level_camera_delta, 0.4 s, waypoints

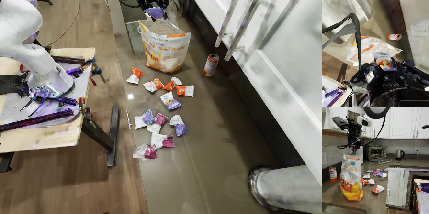R -3 391 651, 37 91 -18, 83 -41 -37, 54. Camera 703, 0 88 47, 100 0 0

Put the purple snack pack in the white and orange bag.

R523588495502499500461
